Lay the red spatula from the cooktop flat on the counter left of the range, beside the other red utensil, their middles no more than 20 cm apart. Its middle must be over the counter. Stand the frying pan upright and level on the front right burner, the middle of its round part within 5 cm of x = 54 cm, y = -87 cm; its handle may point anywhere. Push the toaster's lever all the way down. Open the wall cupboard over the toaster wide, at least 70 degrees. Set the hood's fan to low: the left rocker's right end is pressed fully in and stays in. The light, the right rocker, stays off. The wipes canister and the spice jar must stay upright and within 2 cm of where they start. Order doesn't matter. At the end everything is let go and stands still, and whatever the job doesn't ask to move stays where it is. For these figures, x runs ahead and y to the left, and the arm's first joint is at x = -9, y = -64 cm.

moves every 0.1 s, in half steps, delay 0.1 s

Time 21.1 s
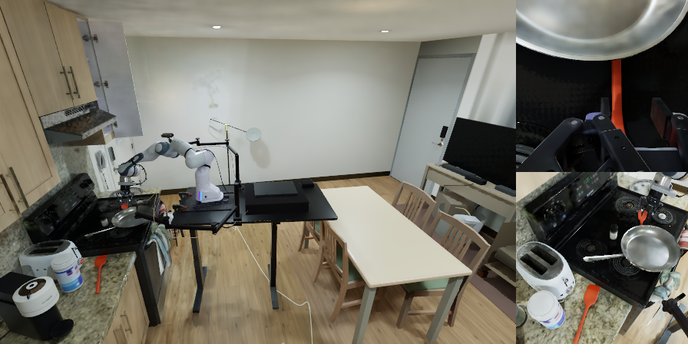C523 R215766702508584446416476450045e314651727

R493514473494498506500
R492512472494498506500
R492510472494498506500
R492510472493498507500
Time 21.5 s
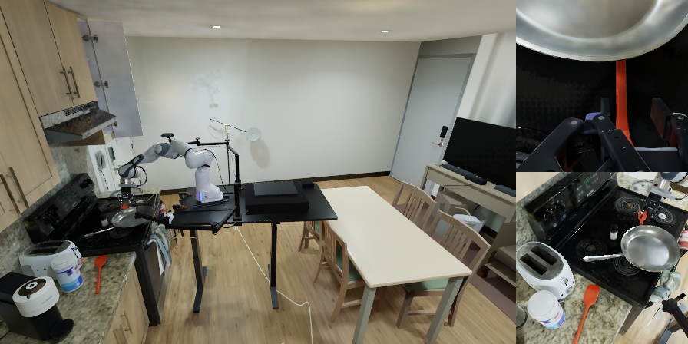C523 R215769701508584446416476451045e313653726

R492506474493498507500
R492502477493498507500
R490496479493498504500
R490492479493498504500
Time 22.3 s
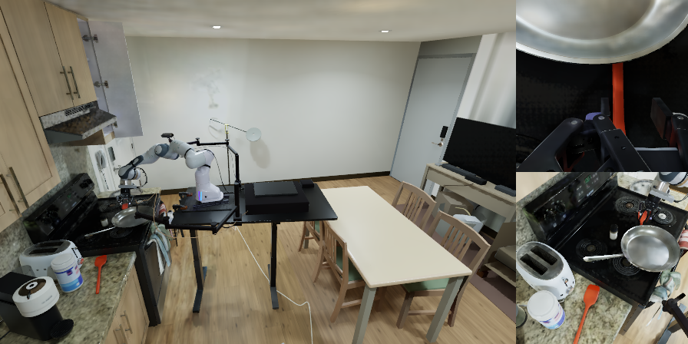C523 R214770698507583444417473451045e313654726

R499498496
hold
hold
hold
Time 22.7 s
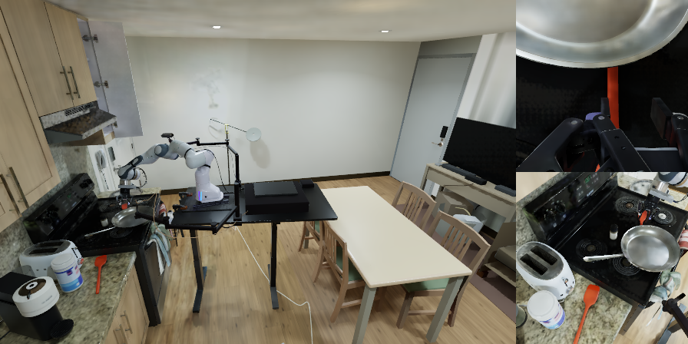C523 R214770698507582444417473451045e313654725

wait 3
R501512499500498500487
R501524499500498500487
R501536499500498500487
R499540499
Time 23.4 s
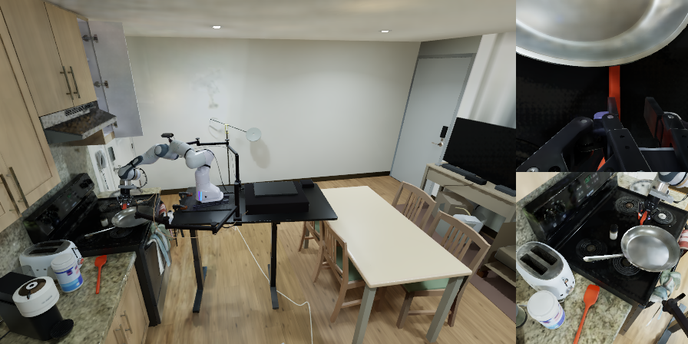C523 R214772698507582444418473450032e313656725

R496536499
R496530499
R496524499
R497518500
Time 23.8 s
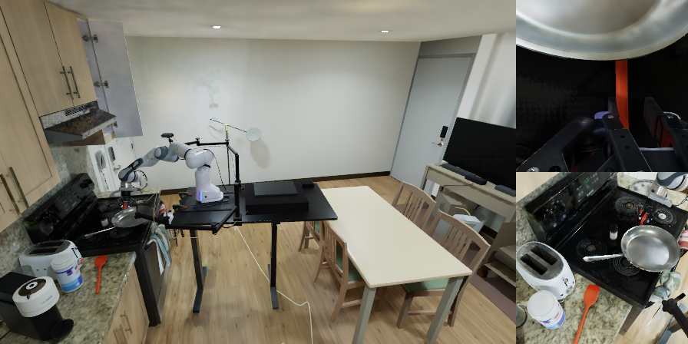C523 R214777697507582443418473450032e312660724

R499516501
R499516501
R499516501
R499516501
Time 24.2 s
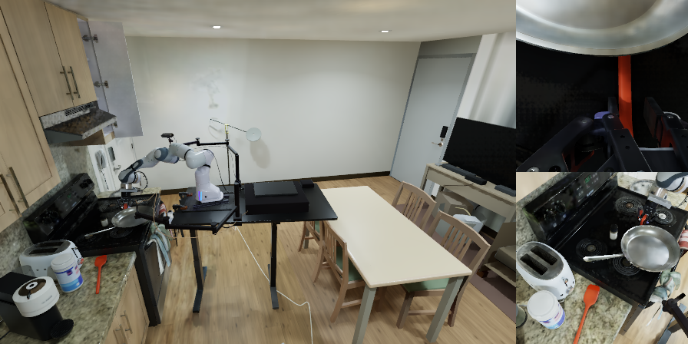C523 R214779697507582443418473450032e312662723

R497512500
R497508500
R499506499
R500506500
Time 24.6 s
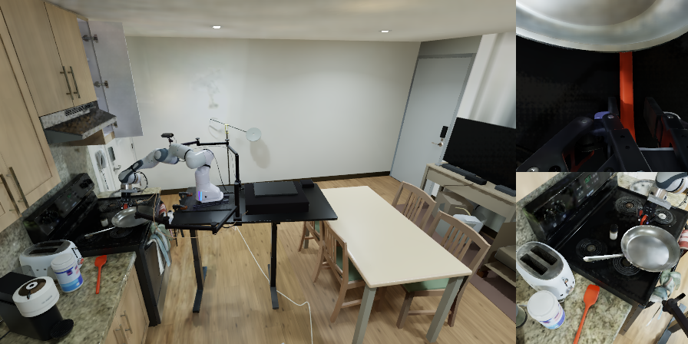C523 R214780698507582443418473450032e312663722

R500506500
R500506500
R500506500
R500506500
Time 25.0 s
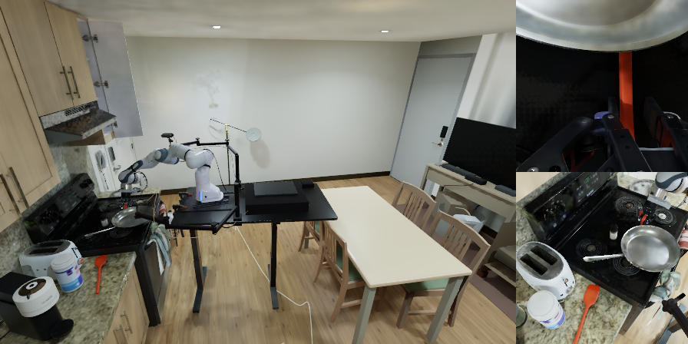C523 R214780697507582443418473450032e312664722

R501506501
R501506501
R501506501
R501506501
R501506501
R501502501500500500468
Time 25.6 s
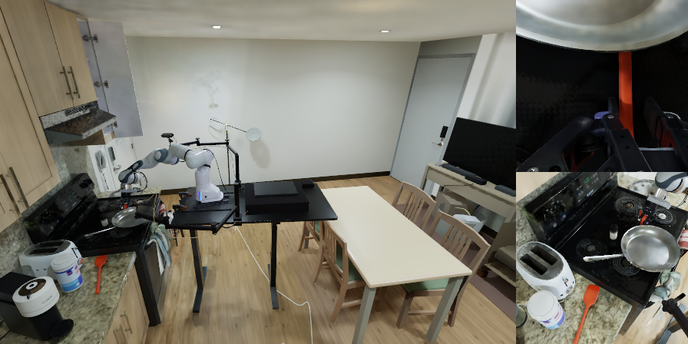C523 R214780697507582443418473450031e312664722

R501500501500500500468
R501500501500500500470
R500496500501500501486
R500496500501500501486
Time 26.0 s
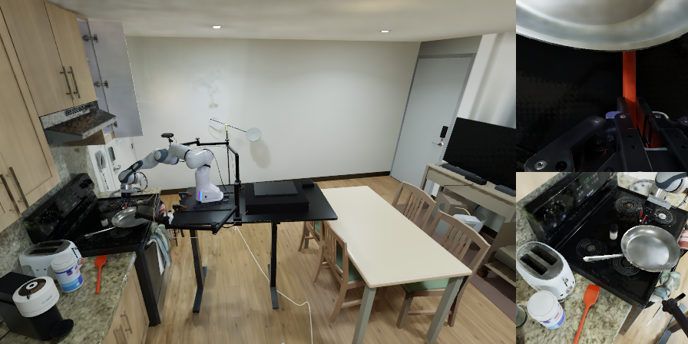C523 R214780698507582444418473450014e312664722

R500496500501500501486
R500496500
R500496500
R500496500
R500496500
R500496500
R500496500
R500496500
R500496500
R500496500
R500496500
R500496500
R500496500
R500496500
R494494508501502501490
R488490517503504503490
R483488528504504504490
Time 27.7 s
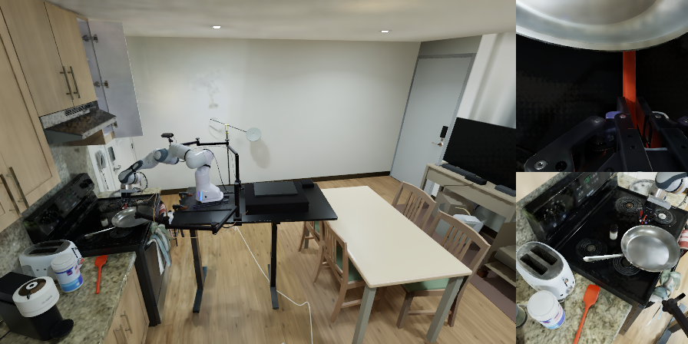C523 R214780698507582444418473450014e312664722

R477486539504506507490
R477482548504506507490
R471480556506506509490
R466478563506508509490
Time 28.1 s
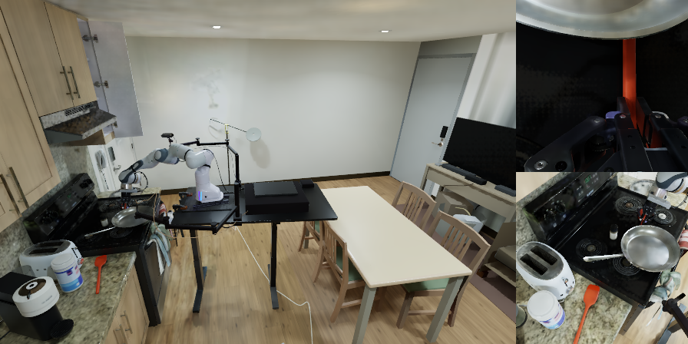C523 R211780701502584445417471452014e312664723

R468478562506506509490
R471476553504506507490
R472476543503504506490
R477478534503504506490
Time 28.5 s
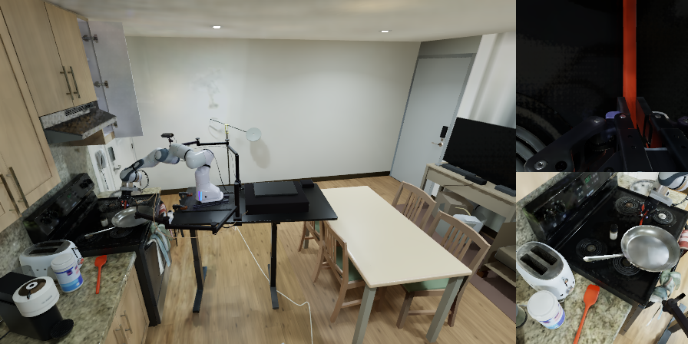C523 R207778709497585448417469453014e313664724

R483480522
R486482520
R488482520501502501490
R487480521
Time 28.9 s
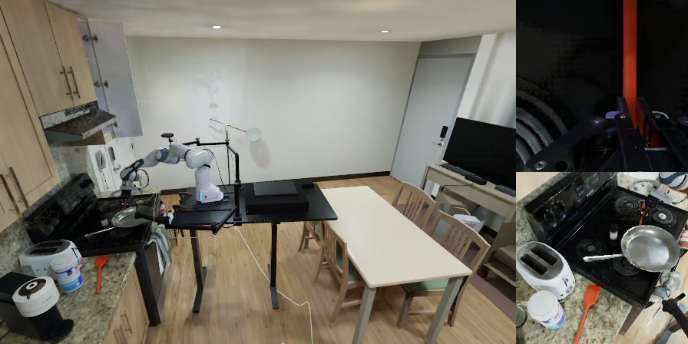C523 R205777712494586450417467454014e313664724

R487480524500502503490
R487480524500502503490
R488480520e499494496
R493482513e497494494
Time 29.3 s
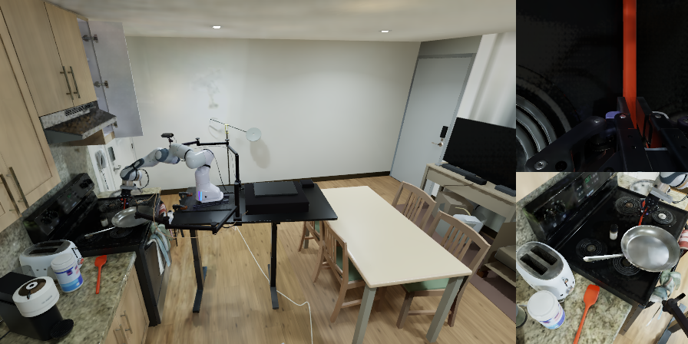C523 R204777714492587451418467454014e313664724

R494482508
R494480503
R493480501
R493480501
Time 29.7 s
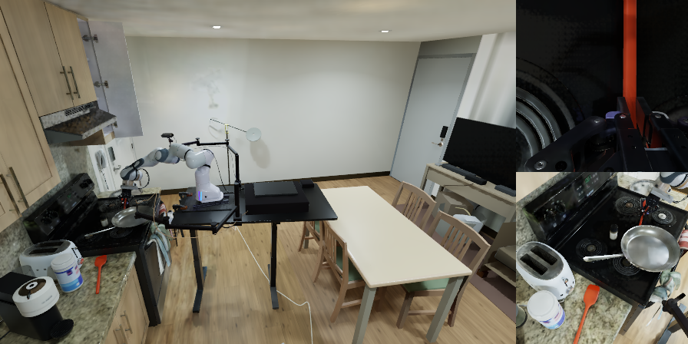C523 R204777715492587451418466454014e313664724

R494482500
R497486497
R503492497
R504496496
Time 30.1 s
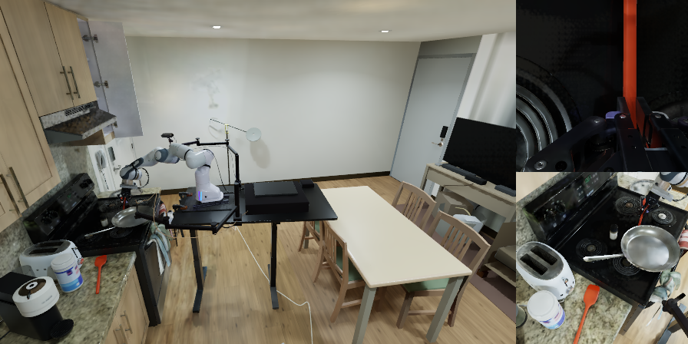C523 R202775715491586451418466455014e313663724

R504500499
R504502499
hold
hold
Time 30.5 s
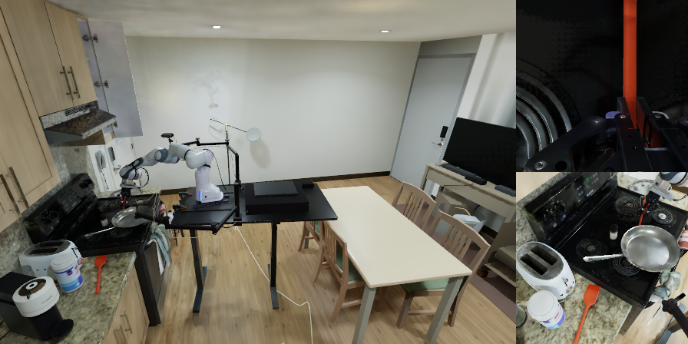C523 R203775715492586450417466455014e312662724

hold
R500498500503514500490
R500494500507528502490
R501490501510540502490
R510484499510546499490
R518468499506546497490
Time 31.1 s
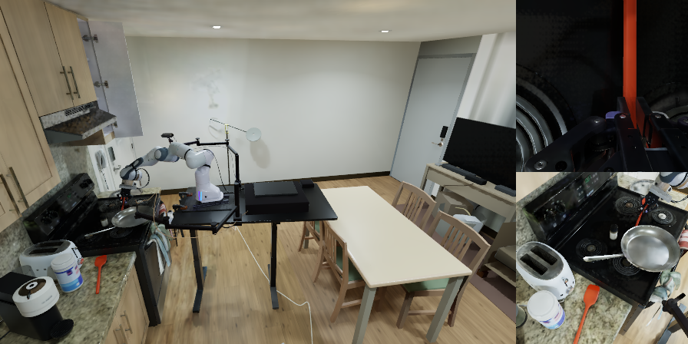C523 R200775716483587455413465466014e313658724

R521456499504546496490
R524422496496534493490
R526394492486522488490
R533386460483508488490
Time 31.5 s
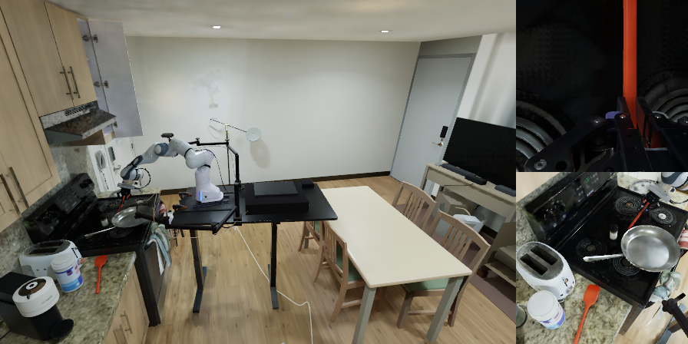C523 R200768715477588458407467482014e314647725

R542392426480500488490
R548424400485496490490
R551456389489494491490
R551478389493494493490
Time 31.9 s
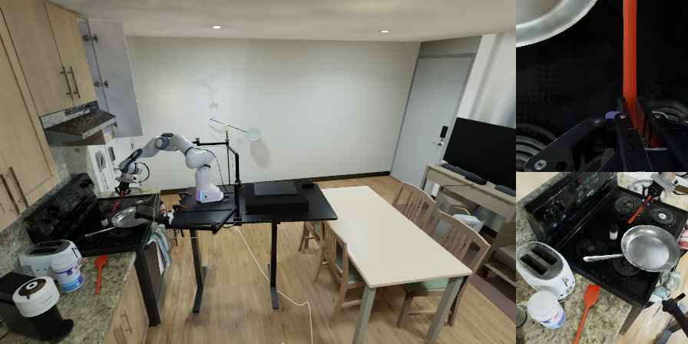C523 R205754703482584449407470482014e316636726

R540488420497496494490
R532490424499498496490
R528486423500498497490
R530482410499498499490
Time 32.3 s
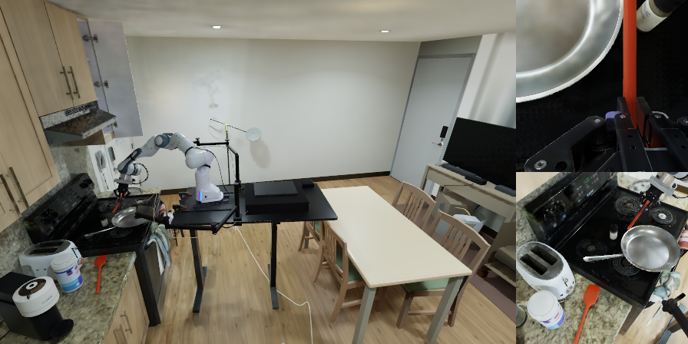C523 R209754693487584447407472478014e316632724

R522482428
R525482425499498499490
R528480423499498499490
R530480413499496499490e501464469
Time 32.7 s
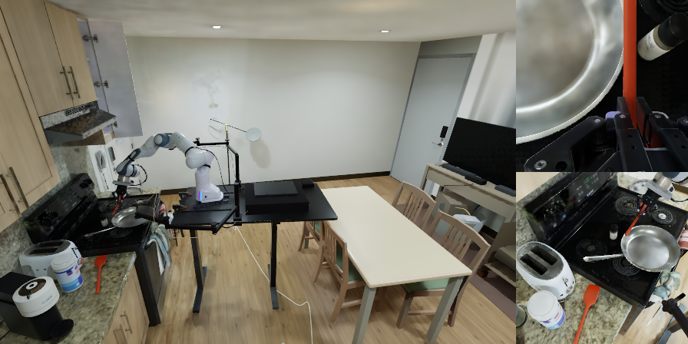C523 R213753682490583445407472475014e315630721

R524482430e502468473
R523482425501498499490
R527482424503496500490
R530484416501496499490
